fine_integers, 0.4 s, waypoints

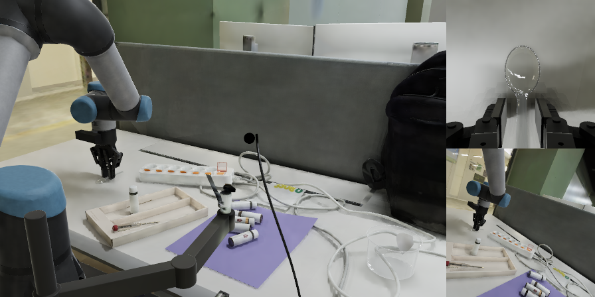R 549 432 22, 0 0 -100, 1 100 0, 24. Camera -352 -606 566, 79 51 -33, 54 -84 0
54905,43181,2168,-178,-31390,21,2396

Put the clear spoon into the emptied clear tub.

55007,43207,3393,-178,-31390,21,0
